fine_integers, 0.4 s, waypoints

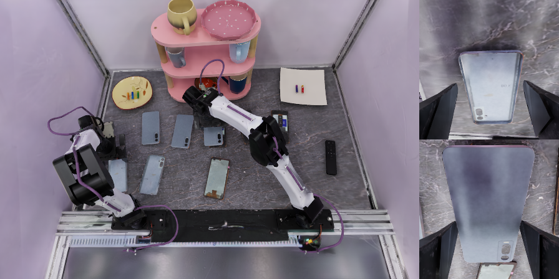R 379 28 57, 39 -10 -91, 3 -99 11, 80. L 237 433 33, 21 4 -98, 18 -98 -1, 85. Camera -166 -2 989, 46 4 -89, 0 -100 -4
37907,2773,5714,29717,742,6080,7969,23654,43339,3259,-30856,-2743,-3307,8516

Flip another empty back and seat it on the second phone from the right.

37784,1711,4188,29326,573,5662,6718,23587,43254,3097,-30920,-2428,-3274,8540
